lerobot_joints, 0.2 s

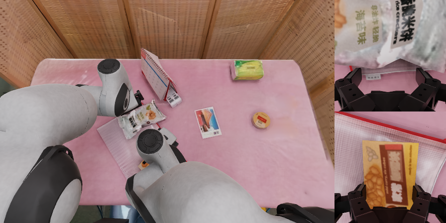R joints 40 17 -1 -147 2 164 30, 352 26 25, 0 1 -100, -62 -78 -1, 65. L joints -14 32 6 -119 -8 150 100, 574 164 24, -1 -1 -100, -53 85 0, 85. Camera 242 -29 835, 37 2 -93, 4 -100 -1
{"right_j1.pos": 40.1, "right_j2.pos": 17.1, "right_j3.pos": -1.4, "right_j4.pos": -146.9, "right_j5.pos": 1.6, "right_j6.pos": 164.5, "right_j7.pos": 30.1, "right_grip.pos": 76, "left_j1.pos": -13.9, "left_j2.pos": 31.7, "left_j3.pos": 5.6, "left_j4.pos": -119.2, "left_j5.pos": -7.6, "left_j6.pos": 149.9, "left_j7.pos": 100.3, "left_grip.pos": 100}

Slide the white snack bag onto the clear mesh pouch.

{"right_j1.pos": 39.9, "right_j2.pos": 17.7, "right_j3.pos": -1.4, "right_j4.pos": -147.1, "right_j5.pos": 1.7, "right_j6.pos": 164.7, "right_j7.pos": 29.9, "right_grip.pos": 29, "left_j1.pos": -15.3, "left_j2.pos": 30.0, "left_j3.pos": 6.0, "left_j4.pos": -121.9, "left_j5.pos": -6.0, "left_j6.pos": 151.4, "left_j7.pos": 100.4, "left_grip.pos": 100}
